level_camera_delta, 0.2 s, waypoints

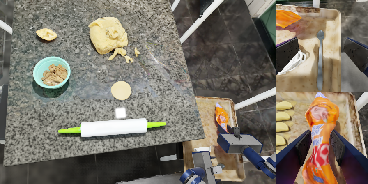R 547 908 186, 0 77 64, 100 0 0, 36. L 463 893 0, 70 71 8, 11 0 -99, 85. Camera 695, 12 92 36, 99 -13 0

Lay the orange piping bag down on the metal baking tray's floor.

R500500500500500500498 L500500500500500500501
